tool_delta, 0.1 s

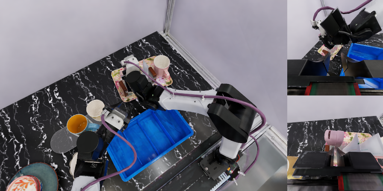R -74 636 388, -45 38 81, 88 1 48, 8. L -67 543 209, 50 2 87, 85 19 -49, 41. Camera 757, 0 91 42, 100 0 0

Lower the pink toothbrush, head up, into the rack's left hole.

R492504500500498499492 L500500500500500500499
